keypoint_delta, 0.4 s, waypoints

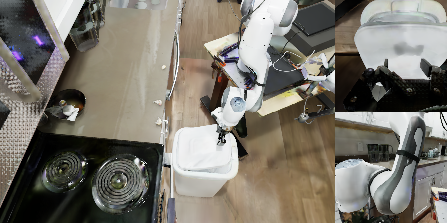R 276 1186 605, -7 100 4, -7 3 -100, 71. Camera 1001, 0 84 55, 100 0 0

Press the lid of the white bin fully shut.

R526612490515504487512498496
